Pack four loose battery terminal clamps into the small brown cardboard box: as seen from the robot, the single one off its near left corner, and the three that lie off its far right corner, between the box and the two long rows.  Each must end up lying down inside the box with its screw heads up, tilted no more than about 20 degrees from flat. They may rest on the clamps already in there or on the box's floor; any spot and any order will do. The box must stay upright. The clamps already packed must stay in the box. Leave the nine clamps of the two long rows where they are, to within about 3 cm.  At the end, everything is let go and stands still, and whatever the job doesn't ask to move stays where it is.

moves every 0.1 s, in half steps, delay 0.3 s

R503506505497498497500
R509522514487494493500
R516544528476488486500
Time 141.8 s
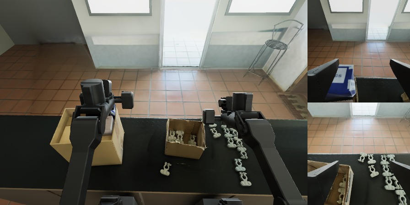C548 R575634357503566575600499497086 L458606362501537593600501499087

R526564537465480482500
R535582543457474480500
R540596540453468483500
R541604536452464487500
R543606528454464494500
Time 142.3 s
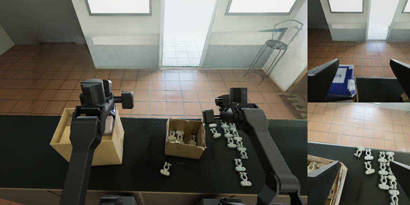C548 R579644363503579561599490508086 L458606362501537593600501499087

R541600520457466498500
R534590512465470502500
R527570506475478502500
R516542502485486503500
R506516501494494501500
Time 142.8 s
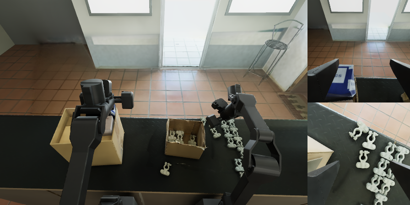C548 R589670370496596526591493541086 L458606362501537593600501499087

hold
hold
hold
hold
R500512500500500500460
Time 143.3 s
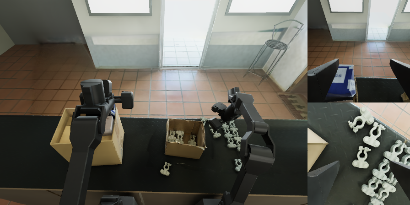C548 R592678371492598516587499550086 L458606362501537593600501499087

R500524500500500500460
R500532500500500500471
R500530500500500500493
R500530502500498500509
R500520500
R500520500
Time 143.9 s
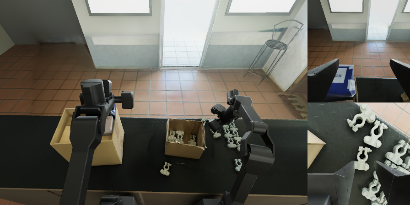C548 R592682371492598517587498550040 L458606362501537593600501499087

R500526500
R500530500
R500532500
R500530500
R500520500
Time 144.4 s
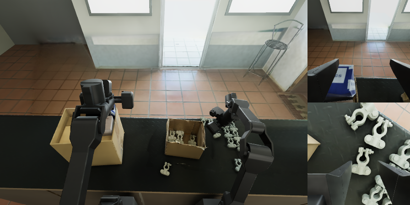C548 R592689371492598517587498550042 L458606362501537593600501499087

R500520500
R500526500
R500532500
R500520500
R500506500500500502473
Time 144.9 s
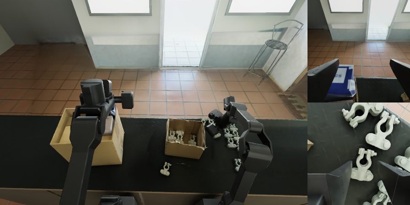C548 R592695371492598517587498550042 L458606362501537593600501499087

R500500500500500500473
R500500500500500500486
R500502500500500500493
R500500500500500500493
R500500500500500500493
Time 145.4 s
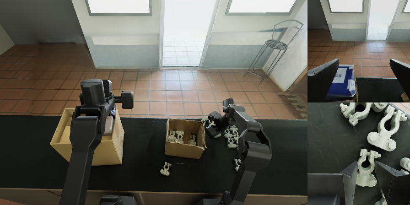C548 R592698371492598516587499550024 L458606362501537593600501499087

R500478500
R500458498
R499420498501514506490
R499394498501530513490
R487382493502536517490
R473388485500536518490
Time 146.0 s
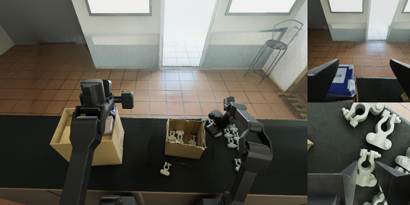C548 R592692371492598516587499549024 L458606362501537593600501499087

R448402478497536520490
R427414469495534521490
R416428464493534521490
R412438463491532521490
R412442463489532520490
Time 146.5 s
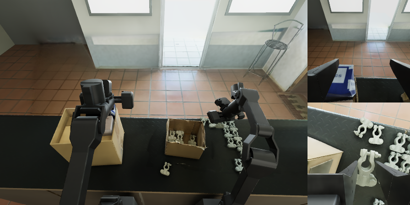C548 R585666368483597519597512521023 L458606362501537593600501499087

R414440464489532522490
R440456474492522515490
R465474484494512509490
R487492493497504503490
R496498499
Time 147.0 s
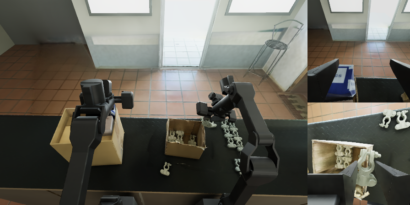C548 R563649358472594518595531490023 L458606362501537593600501499087

hold
hold
hold
R485510501
R447534498495500503490
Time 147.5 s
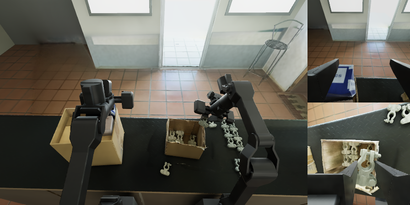C548 R561648357471594517594531488023 L458606362501537593600501499087

R402564490488498506490
R372584475486498507490
R370588460487498505490
R388578453489498504490
R430550465491500502490
R473520483
